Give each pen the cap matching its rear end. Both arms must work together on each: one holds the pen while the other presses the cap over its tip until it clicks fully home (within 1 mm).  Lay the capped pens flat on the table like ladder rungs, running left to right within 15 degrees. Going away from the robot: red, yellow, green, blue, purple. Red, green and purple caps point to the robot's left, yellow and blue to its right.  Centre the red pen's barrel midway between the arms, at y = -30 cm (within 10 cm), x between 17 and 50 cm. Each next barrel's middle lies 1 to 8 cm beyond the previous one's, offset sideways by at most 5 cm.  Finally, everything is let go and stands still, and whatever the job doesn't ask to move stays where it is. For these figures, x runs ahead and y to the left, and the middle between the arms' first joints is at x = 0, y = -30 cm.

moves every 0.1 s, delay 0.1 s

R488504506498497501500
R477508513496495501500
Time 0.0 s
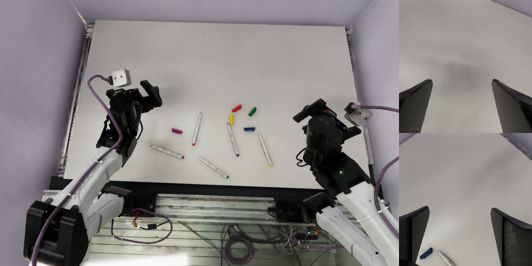C573 R591672317547534581580522444085 L452683343500533595595472509085

R465511518494492502500
R456508523494491504500
R453498525498491506500
R452493524499492508494
R451495521499492508494
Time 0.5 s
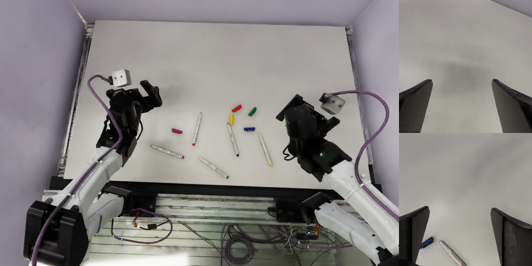C573 R578682323539546580586512451084 L452683343500533595595472509085

R450498520498492508495
R463496514499495506500
R463496512498495506500
R460496511498495505500
R452499512496493505500
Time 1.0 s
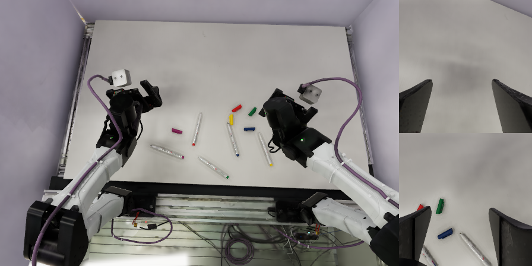C573 R565685329531553579589513457080 L452683343500533595595472509085

R461498509497495504500
R463500506496495504495
R461499505496496504495
R452500506495494504500
R461499504497496504500
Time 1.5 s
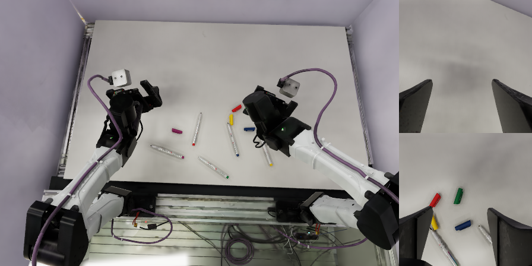C573 R550689332523560576592511463075 L452683343500533595595472509085

R462501501496496503500
R462501499495496503500
R453502500494495503500
R462501499495496502500
R464502495495496502494
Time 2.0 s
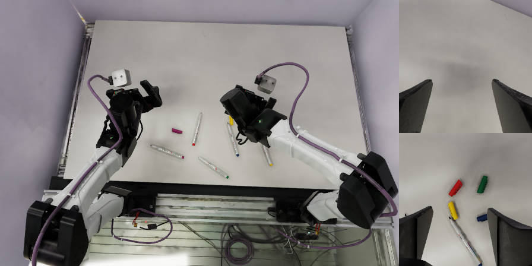C573 R537693332518566573594510468075 L452683343500533595595472509085

R463502493494497501494
R454503493494496501500
R462501494495497501500
R465504490494497500500
R467504488494497500500
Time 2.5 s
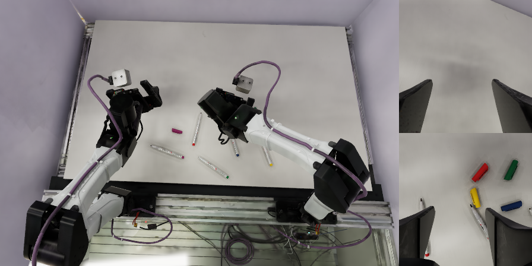C573 R523698330515572568596506473070 L452683343500533595595472509085

R458504488493497500500
R466503489495497500500
R467504486494498500495
R472503485494498499495
R469501487495498499500
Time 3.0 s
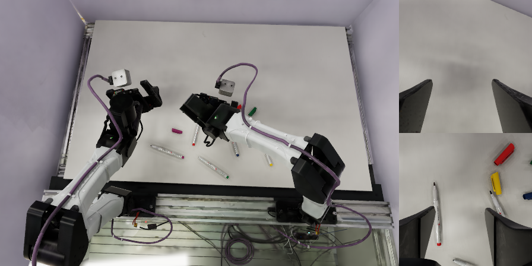C573 R511702327513577562597503476065 L452683343500533595595472509085

R470502486495498499500
R479501488496499499500
R485499490497500499500
R488497492498500499500
R487496492
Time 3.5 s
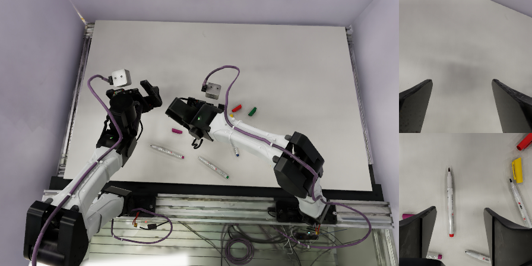C573 R503704324512580558598501478065 L452683343500533595595472509085

R486497492498499500500
R487498492
R488497493
R488497494499499500500
R488496494
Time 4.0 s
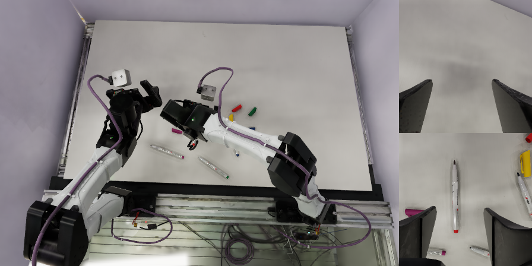C573 R500706322512582556598499479065 L452683343500533595595472509085

R490495496
R493495497
R495494498
R495494499
R495493499
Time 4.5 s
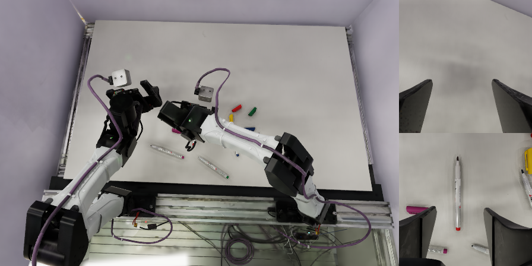C573 R498706321512582556598499480065 L452683343500533595595472509085

R495493499
R495494499
R497497499
hold
hold
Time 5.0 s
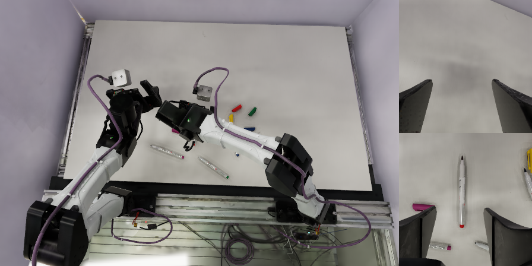C573 R497704321511582556598500480065 L452683343500533595595472509085

hold
hold
hold
hold
R501507504500501500487
R502515506500502500487
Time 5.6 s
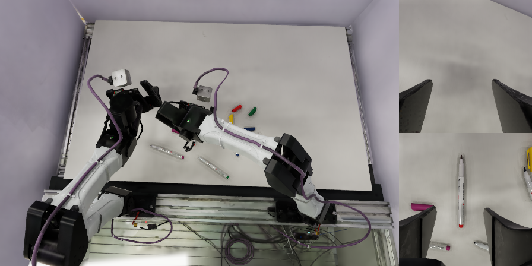C573 R497705321512582556598500480062 L452683343500533594595472509085

R502526508500502500475
R502532509501503500484
R503531508500502500488
R505530507500502500493
R504525508501502500494
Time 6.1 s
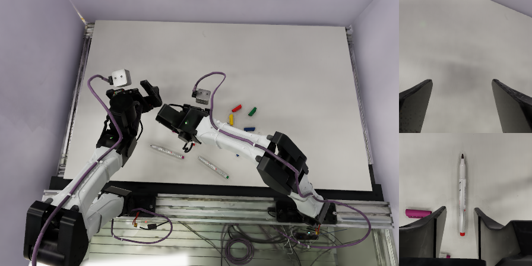C573 R496713322513582555598499479036 L452683343500533594595472509085

R504521507501502501495
R504520505
R505519504
R506515504
R505513504
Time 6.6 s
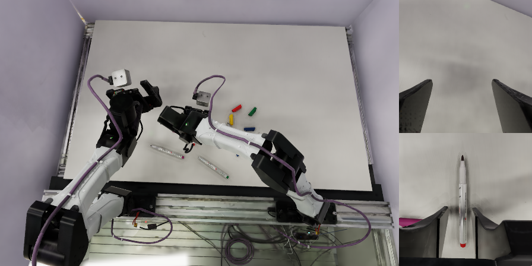C573 R496718322512582556598500479031 L452683343500533594595472509085

R506512503
R507512501
R508513499
R508514498
R508513499
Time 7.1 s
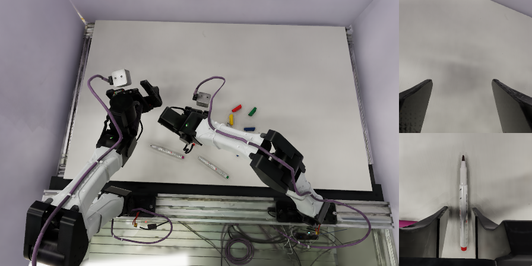C573 R496719323512582556598500479031 L452683343500533594595472509085

R509513500
R509513500
R509513499
R509513499
R509513499
R509513499
R509513499
R509513499
R509513499
R509513499
R509513499
R509513499
R509513499
R508511498499501498500
R508509497
R507509497499500498469
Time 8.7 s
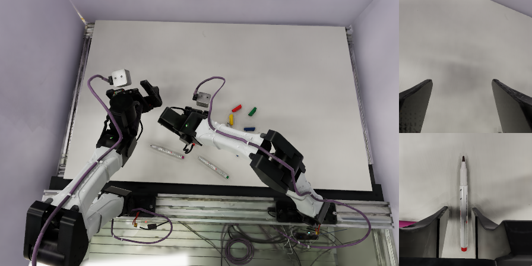C573 R496719323512582557598501479031 L452683343500533594595472509085

R508509497499500499469
R507509497499500499480
R507509497499500499491
R507509497499500499491
R507509497499500499491
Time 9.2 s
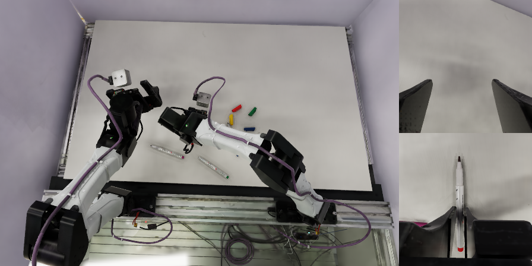C573 R496719323512581557598501479009 L452683343500533594595472509085

R507509498
R507509497
R507497497
R507485497
R508470497 L502500501500501500500
R507455497 L505501502499502501500
R503450499 L506501502
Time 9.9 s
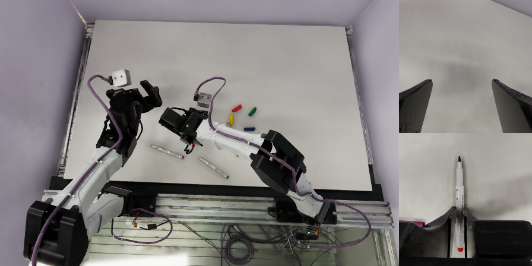C573 R498718321515582555598496479009 L452683343500533594595472509085

R503444502499500504491 L512503506497504502500
R509444501497500506491 L518503510495507504500
R518452499493499510491 L529504516492511506492
R522459497490498514491 L538500522491515508492
R521469497491498513491 L535496519494514507494
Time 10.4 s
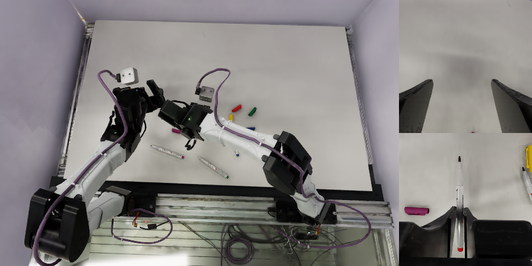C573 R501705321511585551597501478009 L458687346505542591597477505078

R520480493490495515491 L537500517492516508494
R515487490489493518491 L538504513491516509495
R511492489490492517491 L535503513492515509500
R508486490491491520491 L540503511491516509495
R506482493493491523491 L541505509490517510495
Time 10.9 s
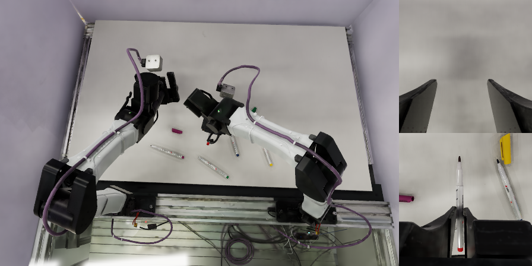C573 R511703318498592539597511477009 L471690351516552584599486490071

R504484491495491521491 L535503508492515508500
R505483489496490523491 L539505506491517509494
R503482489497489525491 L540507503490518509494
R502484489498489522491 L536504503492516508500
R502482489499488523491 L541505501491517508494
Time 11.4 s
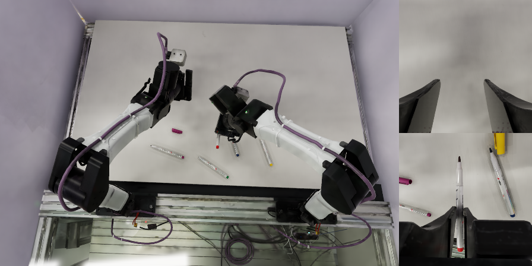C573 R518703313477593529594529480009 L486693354524563574596494473062

R502481489500487525491 L541507497490518509495
R501484488501488523491 L536505499492516508500
R503483486502487524491 L540506497491518508495
R502481486504486526491 L540508493490518509495
R500482487505487523491 L535506495491516508500
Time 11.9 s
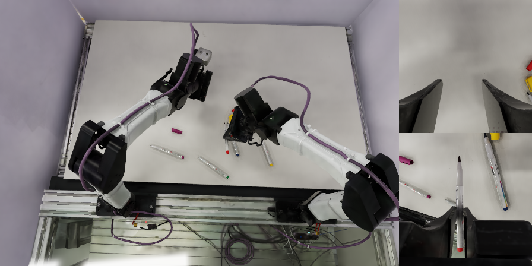C573 R523702308456587524587548486009 L499697353530573561590500457053

R502481484506486524491 L539507491491518508494
R501479484508485525491 L539509486490519509494
R501482484508486523491 L534507489491517508500
R504481482509486523491 L539507486490518508494
R504480481511485525491 L539509483489519509495
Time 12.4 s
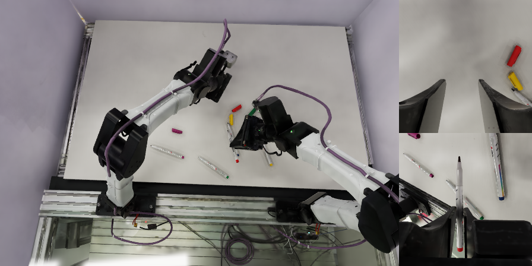C573 R528700301438576522576564493009 L513700351533581548580503440046

R503482482511486522491 L533507485490517508500
R503481481511486522491 L532508482491516508494
R500480483512486520491 L525508479491515508495
R501482482512487519491 L523506482491514507500
R501484484511488517491 L522505484492513505500
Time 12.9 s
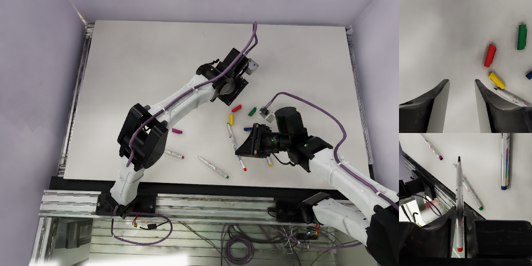C573 R531699294424562520563577504009 L526704347533588535568504427038

R499484488510490514491 L516504486493510504500
R498485491510490513491 L512503486494508504500
R498486492510491512491 L511502487495508503500
R499488492509491511491 L512501489496507503500
R499488492509492511491 L512501489496507502500
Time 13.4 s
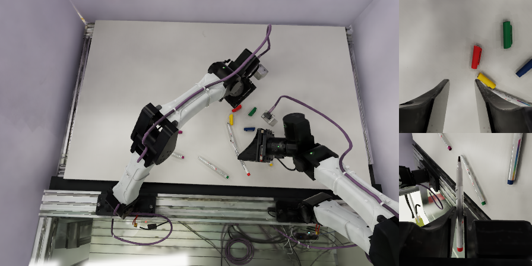C573 R532698291418553519556582511009 L530705344531591528562503421038

R499488492509492511491 L512501490496507502500
R500488492509492511491 L512501489496507502500
R499488493508492510491 L510500490496506502500
R498489495508493508491 L508500491497505501500
R497490496507494507491 L505499492497504501500
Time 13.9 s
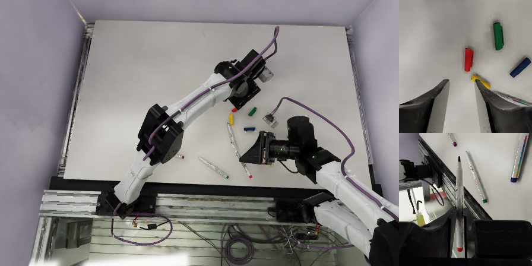C573 R533697289414548518551585515009 L533706343531592525558503419038

R498491496507494506491 L504499493498504500500
R498491496506495506491 L504499494498503500500
R498491496506495506491 L504499495498503500500
R498492497505496505492 L504499495
R499494498503497504491 L504499496
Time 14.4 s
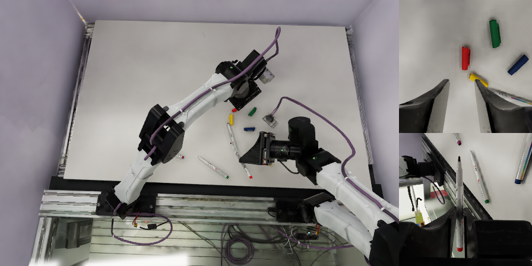C573 R532695288412544517547586520009 L534706342531592523556502418038

R499497499502498502491 L502500497
hold
hold
hold
hold
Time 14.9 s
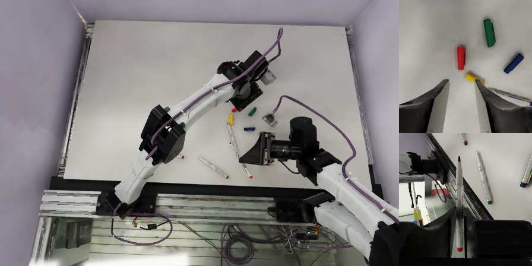C573 R532694288411542516545586523009 L534706340531593521555501417038

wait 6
L501507503
L504514505
L507524508501501500500
L510531510
L510529510
L509524509502501498500
L507516507503501498500
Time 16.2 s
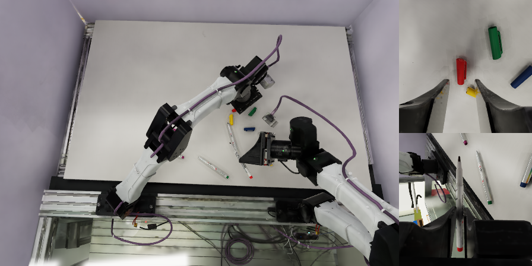C573 R532694288411542516545586523009 L536716342529594520555501416038

L505512505503501498500
L503510502
L500512499
L498511498
L497512497
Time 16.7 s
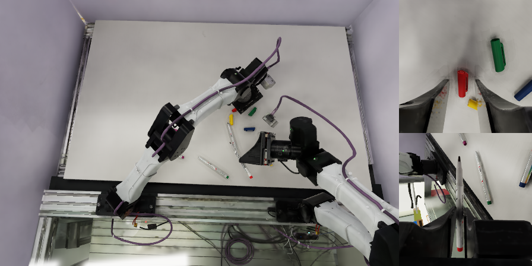C573 R532694288411542517545586523009 L538719344531592522555501416038

L497511496
L497509496
L496507498500500500495
L495507500500500500495
L495507500500500500463
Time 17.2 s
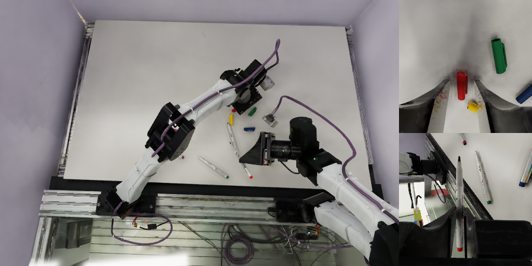C573 R532694288411543517545586523009 L538720343532592522554501416034

L494507499500500501466
L494507498500500502479
L494507497499500502487
L493507497499500502487
L493507497499500502487
L494507497
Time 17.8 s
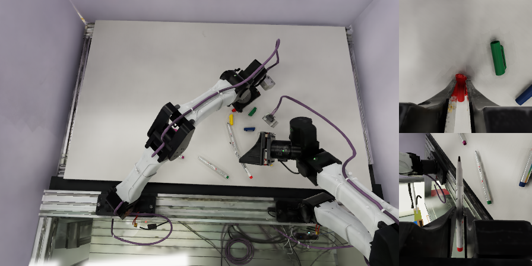C573 R532694288411543517545586523009 L538720344533592522554501416014

L495507496
L494494496
L494481496
L495466494
L496451494
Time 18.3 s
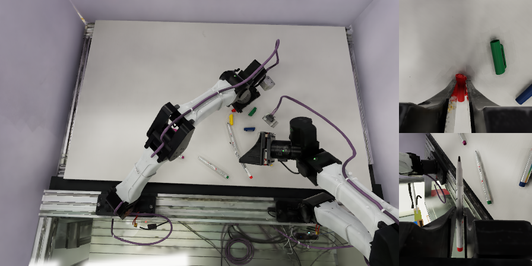C573 R532694288411543517545586523009 L537719342531593520554501416014

L500442497501499500490
L497445495501493499490
L491454488498488500490
L486466479496480500490
L487465477497475498490
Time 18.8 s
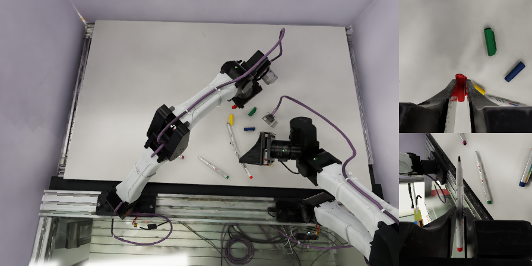C573 R532694288411543517545586523009 L535709341528594519559499419014

L489463476500471496490
L494463479502469494490
L497467482503468493490
L497471485503467493490
L496474487504466493490
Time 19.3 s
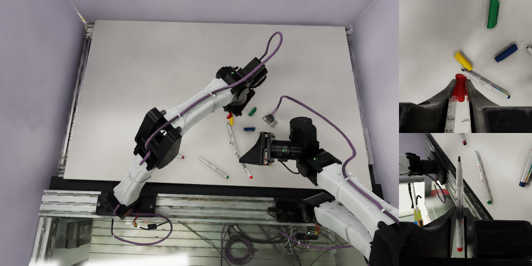C573 R532694288411543517545586523009 L529705331521596521579496438014

L496474488504466493490
L496473489505466492490
L497472490506466491490
L496472491507466491490
L495473492507466491490
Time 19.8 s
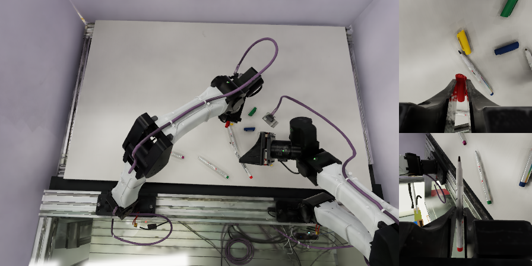C573 R532694288411543517545586523009 L524703323514596526596493473014

L495474493508466491490
L494475493508466491490
L493476494508466491490
L493476495509466490490
L492476497509466490490
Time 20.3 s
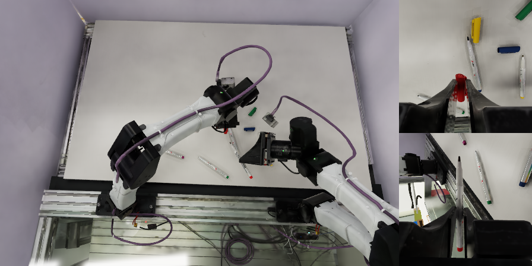C573 R532694288411543517545586523009 L520701318509594532599488507014

L491477498510467490490
L494478501509474492490
L496480501509478493490
L498481500508481493490
R500499500500499501492 L498483498508482494490
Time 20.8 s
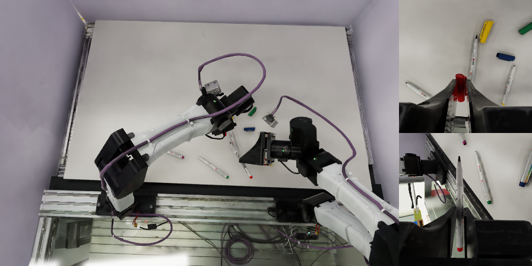C573 R532694288411543517545586523009 L517699315505593537592481533014

R499499501 L499482496507486495490
R498499502 L502481497507489496490
R496499503 L502482497507491497490
R496498503 L500484499506493498490
R496496504502498502491 L498485500506494498490
